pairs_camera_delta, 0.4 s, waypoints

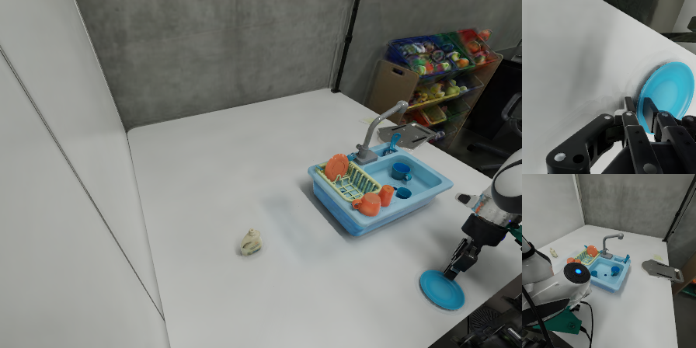R 493 257 663, -31 89 34, -60 9 -79, 18. Camera 640, 2 -75 -66

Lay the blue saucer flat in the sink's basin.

position x=-8 y=+4 z=-6 rotation rx=+0.0 ry=-0.2 rz=-0.1 grip=-1
